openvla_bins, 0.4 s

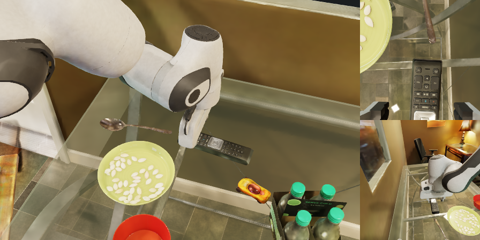R 47 20 966, 1 67 74, 34 -70 63, 68. Camera 801, 0 -67 -74

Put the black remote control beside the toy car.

159 146 131 128 134 136 250
